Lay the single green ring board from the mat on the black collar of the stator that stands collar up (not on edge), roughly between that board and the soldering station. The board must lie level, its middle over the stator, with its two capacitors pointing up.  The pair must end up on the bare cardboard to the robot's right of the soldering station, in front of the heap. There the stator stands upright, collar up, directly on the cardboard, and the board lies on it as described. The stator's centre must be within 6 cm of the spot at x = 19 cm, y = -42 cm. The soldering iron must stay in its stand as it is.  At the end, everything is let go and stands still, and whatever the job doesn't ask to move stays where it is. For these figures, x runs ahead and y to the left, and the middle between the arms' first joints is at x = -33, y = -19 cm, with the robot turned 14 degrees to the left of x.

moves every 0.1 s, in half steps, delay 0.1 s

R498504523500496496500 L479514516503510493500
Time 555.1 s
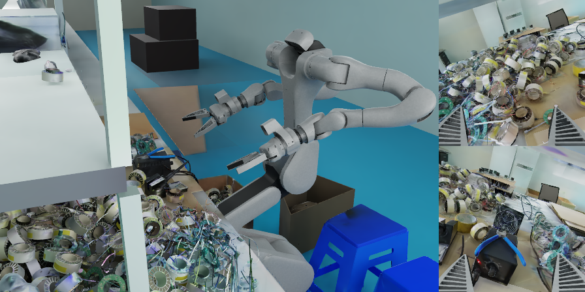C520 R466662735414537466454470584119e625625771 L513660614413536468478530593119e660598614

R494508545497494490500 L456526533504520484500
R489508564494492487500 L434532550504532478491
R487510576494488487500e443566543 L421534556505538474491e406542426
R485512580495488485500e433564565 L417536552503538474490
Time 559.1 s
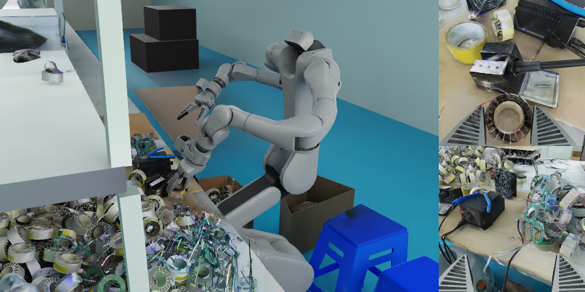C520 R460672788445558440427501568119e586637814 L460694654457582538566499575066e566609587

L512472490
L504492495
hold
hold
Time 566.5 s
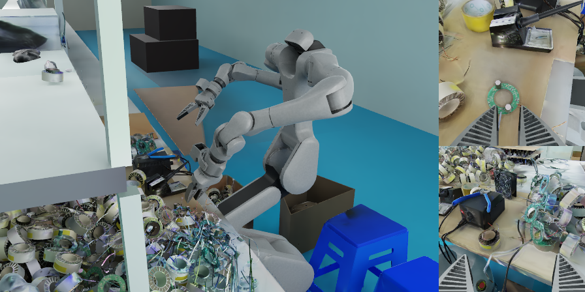C520 R460672788445558440427501568119e586637814 L476693625463582543576500565030e579577580

hold
L493522508
L486544516
L485548522
L487542523
L489528519
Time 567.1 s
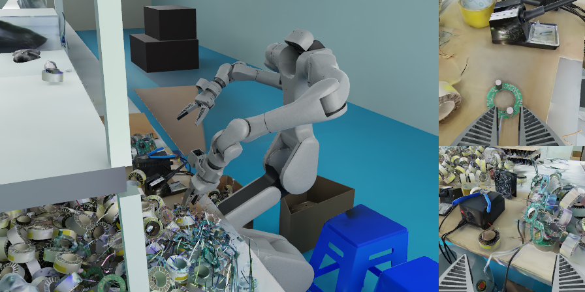C520 R460672788445558440427501568119e586637814 L473700627463582543576500565030e574579581

L494518515
L497510507500500500477
L499504504500500500477
L499502502500500500493
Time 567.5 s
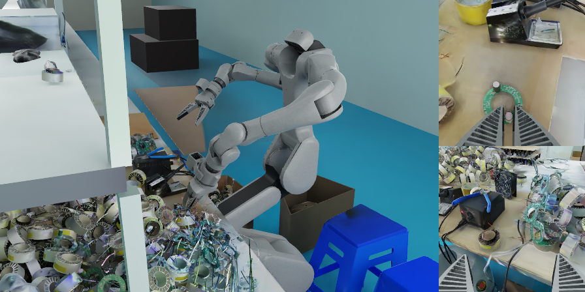C520 R460672788445558440427501568119e586637814 L472703629463582543576500565012e571581582

hold
hold
hold
L498476512
L496450522
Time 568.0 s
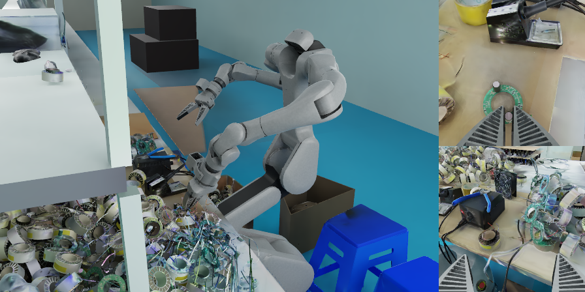C520 R460672788445558440427501568119e586637814 L472702630463582543576500565010e571580582

L494440521
L494444517
L495466509
L497486501
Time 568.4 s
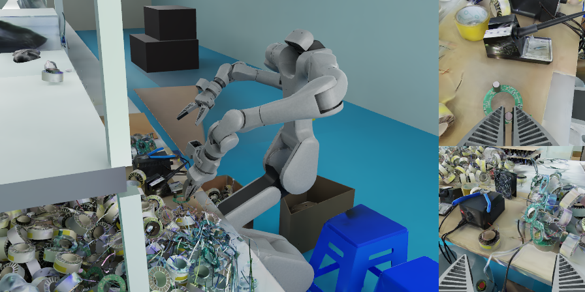C520 R460672788445558440427501568119e586637814 L471693634463582543576500565010e573577581

hold
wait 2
L498480527
L497460559
L495442592
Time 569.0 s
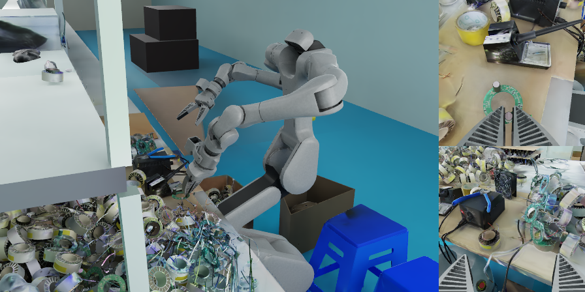C520 R460672788445558440427501568119e586637814 L471689637463582543575500566010e572575582

L495434605
L497432612
L499434613e456486516
L499444617e443494521
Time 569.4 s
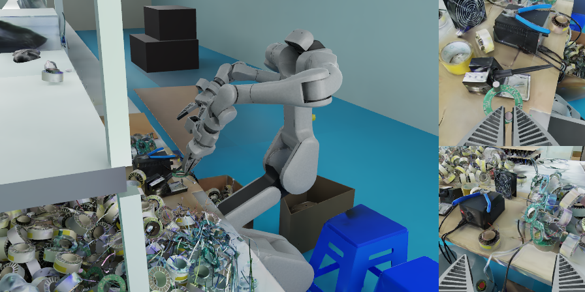C520 R460672788445558440427501568119e586637814 L469675658462582543575500566010e566570584

L508468622
L503486629
L498496632
L497508635e406530557
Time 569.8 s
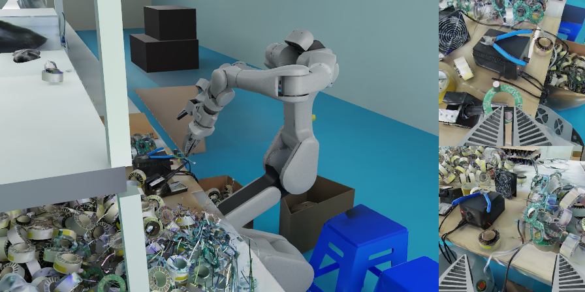C520 R460672788445558440427501568119e586637814 L468668682462582542575500566010e552569591

L495510639e407540566
L507526637
L502520637
L490520635
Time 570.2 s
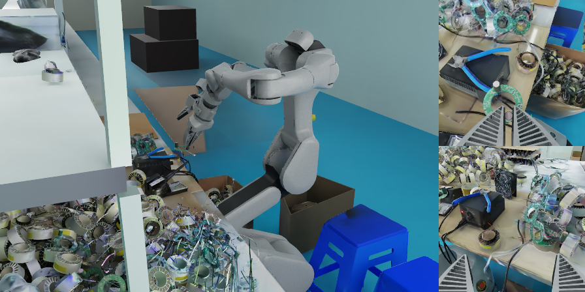C520 R460672788445558440427501568119e586637814 L467670708462582542575501566010e534574604

L485528631e431546598
L476538615e445554595
L476550600
L469550578
